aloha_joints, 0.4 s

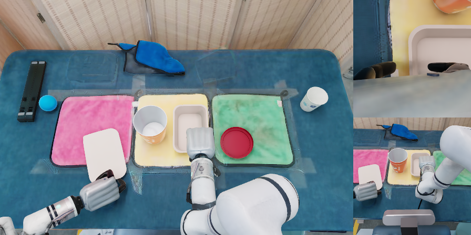R joints 107 -102 -7 -90 29 75 -27, 443 -54 80, 4 24 -97, 100 -2 4, 46, tips -5 95 127, -15 133 146, -20 83 87, -35 85 76, -54 85 73. L joints -45 -86 25 -62 103 72 42, 346 231 12, 33 9 -94, 25 -97 0, 58, tips 4 88 134, 19 137 148, 23 82 86, 33 89 71, 50 88 64. Camera 212 -13 850, 41 1 -91, -2 -100 -2
[-0.778, -1.506, 0.437, -1.088, 1.790, 1.263, 0.736, 0.62, 0.004, 0.088, 0.134, 0.019, 0.137, 0.148, 0.023, 0.082, 0.086, 0.033, 0.089, 0.071, 0.050, 0.088, 0.064, 1.865, -1.784, -0.127, -1.577, 0.513, 1.312, -0.480, 0.48, -0.005, 0.095, 0.127, -0.015, 0.133, 0.146, -0.020, 0.083, 0.087, -0.035, 0.085, 0.076, -0.054, 0.085, 0.073]

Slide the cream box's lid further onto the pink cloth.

[-0.828, -1.529, 0.390, -1.007, 1.710, 1.199, 0.635, 0.59, 0.004, 0.087, 0.134, 0.019, 0.138, 0.148, 0.023, 0.082, 0.086, 0.033, 0.089, 0.071, 0.050, 0.088, 0.064, 1.640, -1.648, -0.381, -1.979, 0.152, 1.721, -0.159, 0.98, -0.006, 0.079, 0.140, -0.013, 0.153, 0.146, -0.020, 0.083, 0.087, -0.035, 0.085, 0.075, -0.054, 0.085, 0.073]
